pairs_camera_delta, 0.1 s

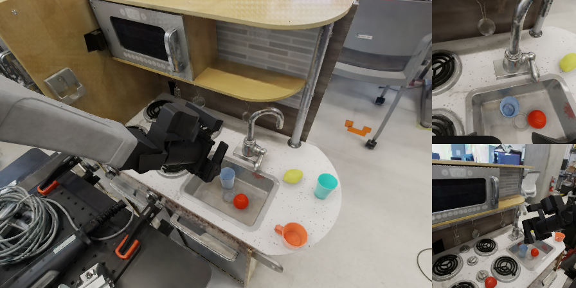R -24 56 620, 55 2 84, 73 49 -49, 74. Camera 603, -7 -65 -76

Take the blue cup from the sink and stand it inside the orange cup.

position x=+19 y=+27 z=+36 rotation rx=-0.9 ry=+0.9 rz=+3.3
